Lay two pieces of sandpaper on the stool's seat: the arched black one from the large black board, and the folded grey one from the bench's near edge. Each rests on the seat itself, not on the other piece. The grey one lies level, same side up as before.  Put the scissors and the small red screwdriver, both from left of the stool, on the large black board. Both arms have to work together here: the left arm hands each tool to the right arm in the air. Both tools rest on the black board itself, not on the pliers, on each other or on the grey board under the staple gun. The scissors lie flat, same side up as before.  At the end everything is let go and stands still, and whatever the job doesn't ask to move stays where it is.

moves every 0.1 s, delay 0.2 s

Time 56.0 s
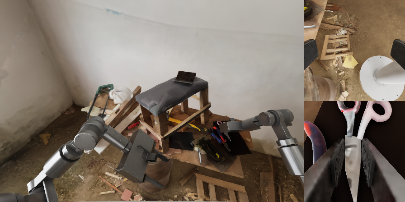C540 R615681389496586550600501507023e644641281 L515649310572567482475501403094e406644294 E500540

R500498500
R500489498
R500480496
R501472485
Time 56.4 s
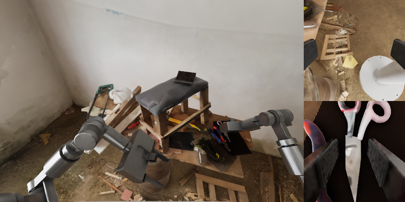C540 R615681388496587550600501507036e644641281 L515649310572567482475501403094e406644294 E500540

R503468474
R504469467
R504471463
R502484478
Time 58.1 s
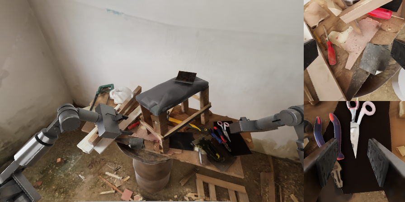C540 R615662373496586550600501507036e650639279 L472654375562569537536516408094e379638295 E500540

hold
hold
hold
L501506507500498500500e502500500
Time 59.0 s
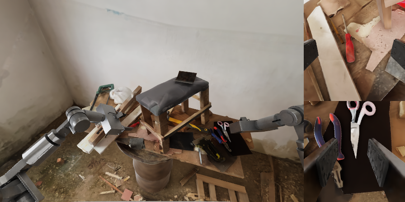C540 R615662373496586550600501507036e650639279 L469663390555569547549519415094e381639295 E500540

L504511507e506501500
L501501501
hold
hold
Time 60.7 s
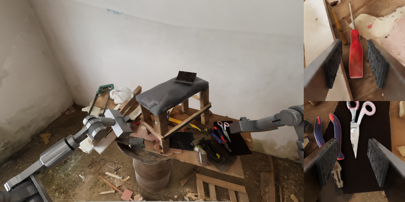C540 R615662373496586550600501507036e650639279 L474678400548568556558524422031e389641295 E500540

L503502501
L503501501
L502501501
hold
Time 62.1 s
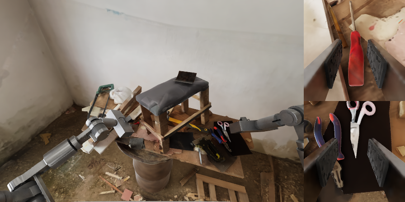C540 R615662373496586550600501507036e650639279 L475680402547567557559524423031e391642295 E500540

L500503500
L500503500
L500503500
L500503500
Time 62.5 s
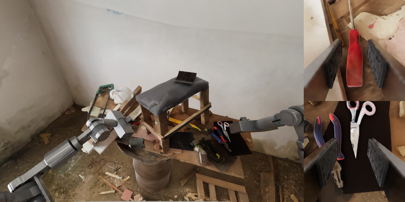C540 R615662373496586550600501507036e650639279 L476681402547567557559524423031e391642294 E500540

L500503500
L500503500
L500503500
L500503500
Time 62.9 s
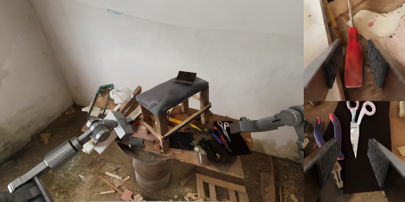C540 R615662373496586550600501507036e650639279 L476682402547567557559524423031e392643294 E500540

L500503500
hold
hold
hold
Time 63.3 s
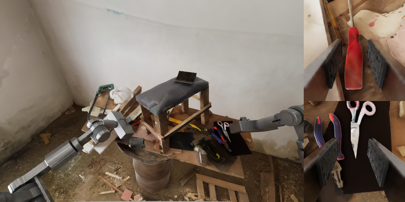C540 R615662373496586550600501507036e650639279 L476683402548567557559524423031e392643294 E500540

hold
L500501499500499500470
L500501499500499500470
L500501499499500500480
L500500500499500500480
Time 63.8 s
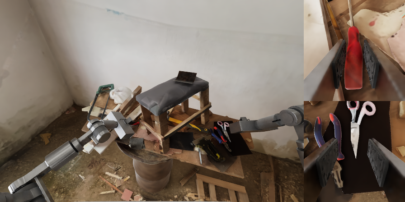C540 R615662373496586550600501507036e650639279 L476683402547567558559525423022e392643293 E500540

L500500500500500500480
hold
hold
hold
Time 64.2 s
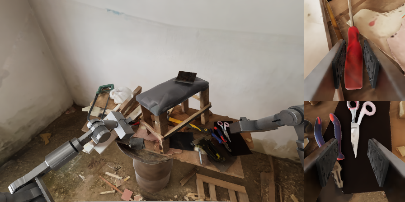C540 R615662373496586550600501507036e650639279 L476683402547567557559524423021e392643294 E500540

hold
L492493494496500503490
L484486488493501506490
L475478485494506505490
L470471484496511503490
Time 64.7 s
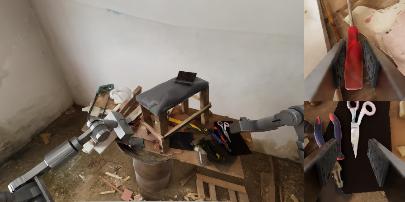C540 R616662373496586550600501507036e650639279 L474683399545571554558523421021e390641295 E500540

L467471486499514500490
L469472487502516497490
L468473487502516497490
L468472487502516497490
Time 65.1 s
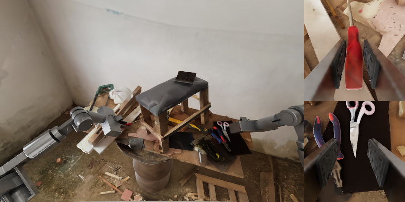C540 R615662373496586550600501507036e650639279 L464674393550575543545520413021e376634299 E500540

L468471487502516497490
L468472487501516497490
L469472487501516497490
L469471487501515497490
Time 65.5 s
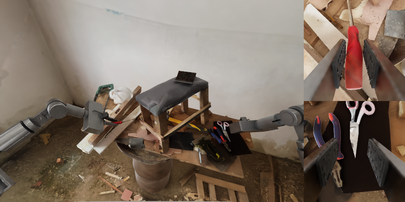C540 R615662373496586550600501507036e650639279 L450661386565570530519523405021e356622299 E500540

L482482492500508498490
L495494499
hold
hold
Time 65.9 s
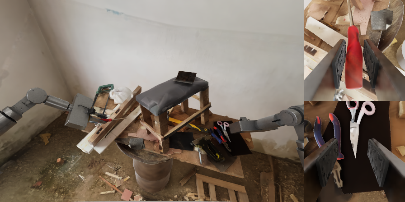C540 R615662373496586550600501507036e650639279 L439652382571568520504524403021e348614299 E500540

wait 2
L512507492499501500490e506506500
L542527472495505501490e523521501
L579547445490509501490e546539501
L609552420488511501490e565552496
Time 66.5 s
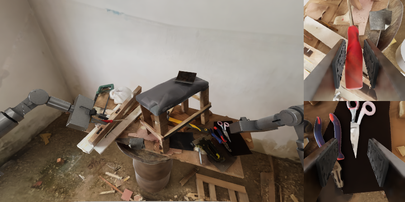C540 R615662373496586550600501507036e650639279 L444655380571569518503522403021e352617299 E500540

L626542401489512499490e580557487
L630521394491511496490e587554478
L622498397492508494490e588544473
L604479411494506493490e580532471
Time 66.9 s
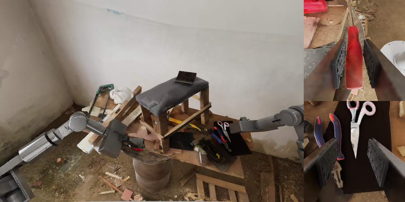C540 R615662373496586550600501507036e650639279 L483673351571570498489508401021e374635297 E500540

L578472432497504493490e565520474
L546477461498501495490e539510483
L517490486e515503494
L504498498
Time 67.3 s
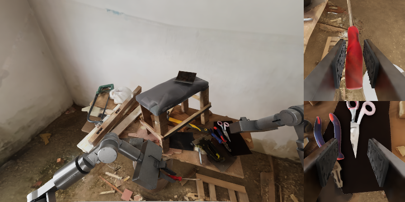C540 R616662373496586550600501507036e650639279 L527667313576563485480500402021e407649286 E500540

hold
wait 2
R474501491499493500500e492503503
R411501464495472501500e471509512
R351497425492448501500e447515521
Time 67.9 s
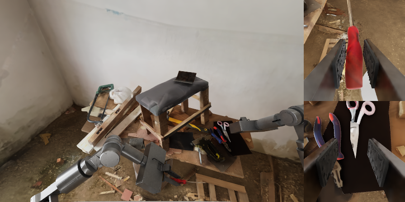C540 R616662373496586550600501507036e650639279 L531666309577562484480499402021e410650284 E500540

R402496446495465501500e463509515
R406490427497459500500e456508514
R385484386499438497500e437509518
R428488423500460499500e457505511
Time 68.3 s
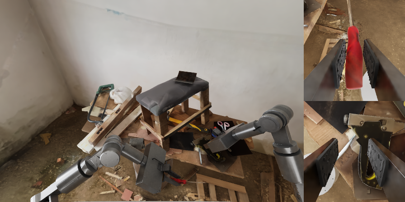C540 R569662347471590532579503561036e633644285 L531666309577562484480499402021e410650284 E500540

R458489439502468499500e466502507
R467491441502469498500e469501506
R482495469501484499500e482500504
R497499495
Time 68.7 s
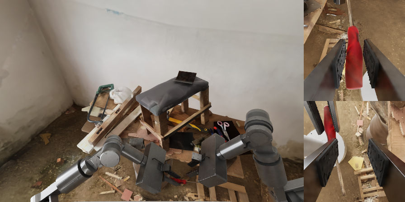C540 R540657313460591511527501596036e616646289 L531666309577562484480499402021e410650284 E500540

hold
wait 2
L501492499
L502484499
L503476499
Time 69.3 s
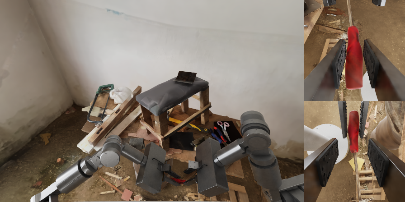C540 R537656308460591508519500598036e612646290 L531666309577562484480499402021e410650284 E500540

L504470499e516494507
L503481499e513497502
L502494500
hold
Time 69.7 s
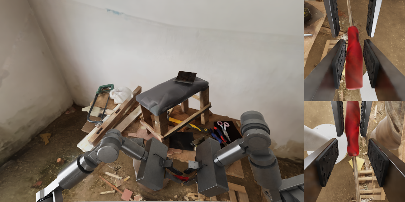C540 R537656308460591508519500598036e612646290 L533656309577562484480499402021e414648287 E500540

hold
R500500500500500500464
R500500500500500500464
R500500500500501500483
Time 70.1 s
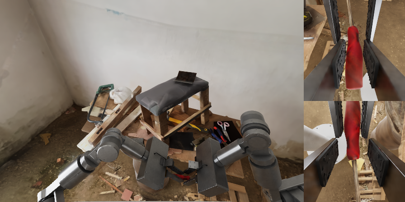C540 R537656308460591508519500598036e612646290 L533655309577561484480499402021e416648287 E500540

R500500500500500500485
R500499500500500500485
R500499500500500500485
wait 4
L499500500500500500540
L499499500500500500540
L499499500501500500540
L498498500501500500537
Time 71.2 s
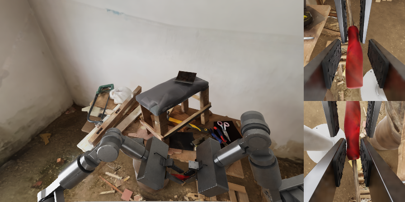C540 R537656308460591508519500598017e612646290 L533655309577561484480499402045e416648287 E500540

L493492501500500500525
L489487502500500500506
L485484504
L483482504
